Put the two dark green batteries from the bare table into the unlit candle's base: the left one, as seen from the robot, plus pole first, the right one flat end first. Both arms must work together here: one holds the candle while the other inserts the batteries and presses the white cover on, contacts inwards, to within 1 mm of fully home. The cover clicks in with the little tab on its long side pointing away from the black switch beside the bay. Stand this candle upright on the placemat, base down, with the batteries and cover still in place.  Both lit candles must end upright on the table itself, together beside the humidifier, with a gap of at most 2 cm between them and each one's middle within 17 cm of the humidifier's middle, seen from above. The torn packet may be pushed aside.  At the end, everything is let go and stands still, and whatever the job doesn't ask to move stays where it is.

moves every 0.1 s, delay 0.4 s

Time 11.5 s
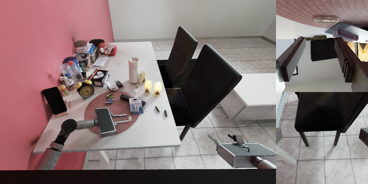C544 R598639317497562578600502503092e616619193 L483658354581541542460488591041e408635253 E500545

L504491501533502533500e531502470
L505494501526505537500
L505496500518508541500
L504497502516509543500
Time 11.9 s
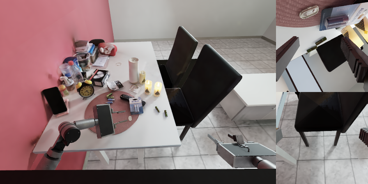C544 R598639317497562578600502503092e616619193 L481651354566551555482440578049e409635249 E500545

L504500502515509543500
L505503502510512543500e526490523
L506505502504514543500e531486527
L506508502499515542500
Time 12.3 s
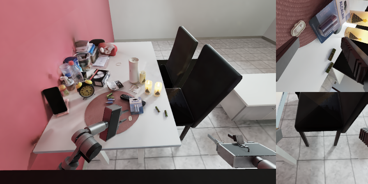C544 R598639317497562578600502503092e616619193 L483649354540560569531420551050e420635247 E500545

L506511502495516543500
L505508502495513535500e533480520
L505505502497510525500e529484506
L503503500498505513500
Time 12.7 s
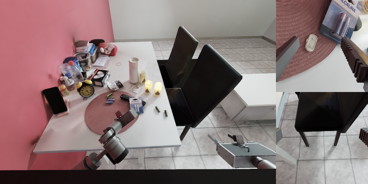C544 R598639317497562578600502503092e616619193 L485652354511569571583454532050e431631257 E500545

L501500500500501503500
hold
hold
hold
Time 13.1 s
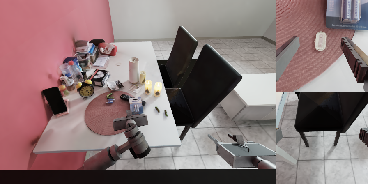C544 R598639317497562578600502503092e616619193 L488656354490574566599498517050e442624266 E500545

hold
L500507505500502500482
L499514511499504500482
L498517512499505500490
L499516512500505500500e497503495
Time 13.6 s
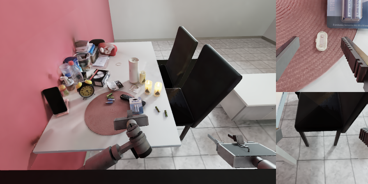C544 R598639318497562578600502503092e616619193 L487656355489574566599500516050e442624266 E500545

L499509507e502502493
L500502501
hold
hold
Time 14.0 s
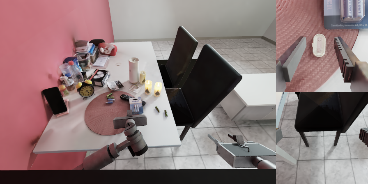C544 R598639318497562578600502503092e616619193 L487661359493574567599499511033e439624267 E500545

L501501500
L501502500
L500501501
L500501501
L500502500e506500493
L500502500e506500491
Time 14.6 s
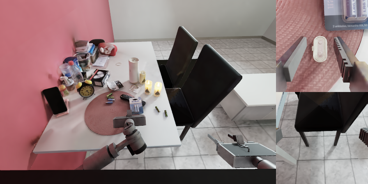C544 R598639317497562578600502503092e616619193 L487663360494574567600500509032e440625266 E500545

L501502499
L500501500
L500501500
L500502500
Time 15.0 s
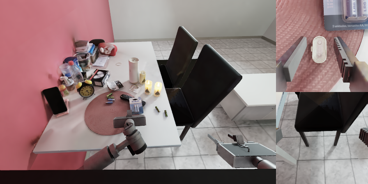C544 R598639317497562578600502503092e616619193 L487664360494574567600499509032e440625264 E500545

L500502500
L500501500
L500501500
L500502500
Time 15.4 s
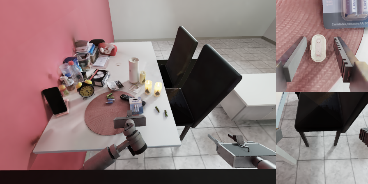C544 R598639317497562578600502503092e616619193 L488665360494574567600500509032e441625264 E500545

L500502500
L500500500
hold
hold
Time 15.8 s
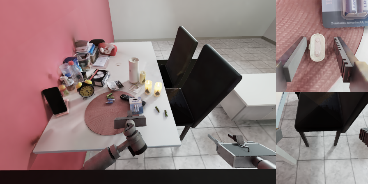C544 R598639317497562578600502503092e616619193 L488665360494574567600499509032e441625263 E500545

hold
L500500500500500500478
L500500500500500500478
L500500500500500500487
L500500500500500500495
L500500500500500500495
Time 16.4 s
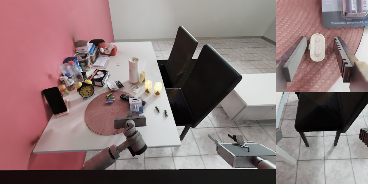C544 R598639318497562578600502503092e616619193 L488665361494574567600499509028e441625263 E500545

L500500500500500500495
L500494500500500500506
L500488500
L500482500
L500478500
L500486501
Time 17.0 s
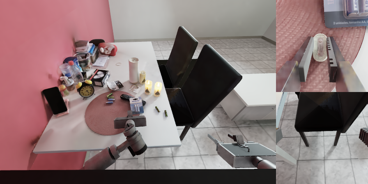C544 R598639317497562578600502503092e616619193 L488665361494574567600499509016e441625264 E500545

L500496501
hold
hold
L500496500505495491500
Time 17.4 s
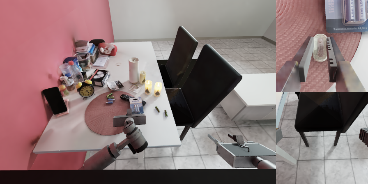C544 R598639318497562578600502503092e616619193 L487660360494574567600500509016e442624264 E500545

L499494499509489482500
L497495497513484473500
L497493497517480465500
L496497495512481461500e484514451
L497499495506485458500e487509455
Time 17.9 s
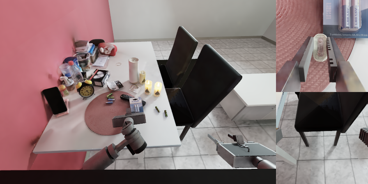C544 R598639317497562578600502503092e616619193 L487658360497571570598490515016e441626261 E500545

L497499496504486456500
L497500496505486456500
L498501496498486458500
L498501495491488459500
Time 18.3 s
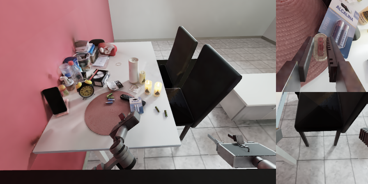C544 R598639317497562578600502503092e616619193 L487655359511554583570437532016e434632244 E500545

L499499497487488457500
L499501497484488457500
L499500498484489457500
L499501497485489457500
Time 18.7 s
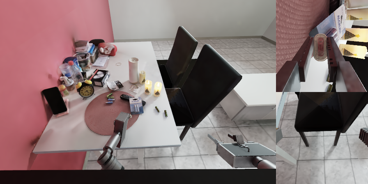C544 R598639317497562578600502503092e616619193 L486656358524543587509410542016e432633229 E500545

L498505497482488458500
L498509497478488459500
L499510498481491466500e515494499
L499510499485493473500e519492499
